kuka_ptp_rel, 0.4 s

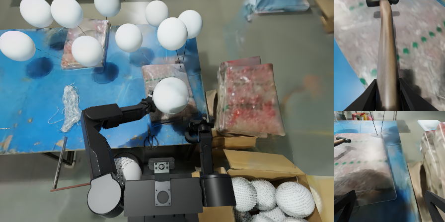R joints 1 6 -2 -114 -6 -1 43, 446 -238 164, 94 -2 -35, -1 -100 1, 99. L joints 81 -20 -119 79 111 27 -4, 588 55 114, 64 -34 -69, -43 -90 5, 30. Camera -24 -21 1209, 44 -1 -90, -4 -100 -1

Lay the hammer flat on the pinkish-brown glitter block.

R: GRIP(98.9)
L: PTP_REL {A1 0.86, A2 8.87, A3 -11.17, A4 -7.73, A5 11.67, A6 -3.82, A7 6.10}
L: GRIP(0.0)
